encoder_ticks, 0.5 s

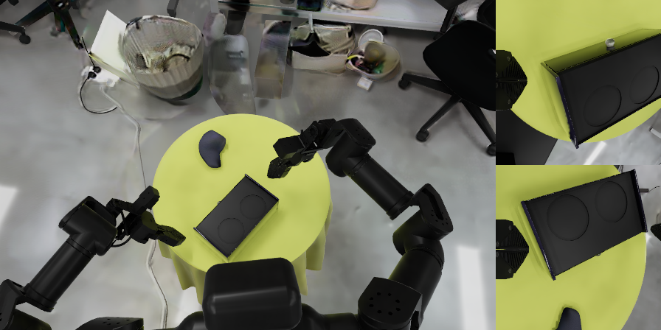R joints -56 -44 55 -86 -5 12 82, 507 -116 129, -7 49 -87, 93 35 12, 0. L joints -25 64 -33 -117 35 58 -57, 347 188 66, -8 -59 -81, -88 -34 34, 0. Camera -34 -4 1240, 46 -3 -89, -10 -99 -2
1416,1546,2678,1064,1994,2182,2977,0,1768,2779,1670,720,2445,2704,1398,0

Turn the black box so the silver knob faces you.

1690,1316,2542,506,1809,2593,2614,0,1544,2654,1461,975,2199,2519,1113,0
